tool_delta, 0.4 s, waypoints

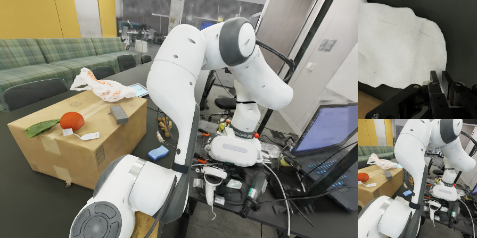R -90 577 215, -3 93 37, -2 37 -93, 8. Camera 654, 9 53 84, 99 -16 0

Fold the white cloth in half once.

R527398450457494508492
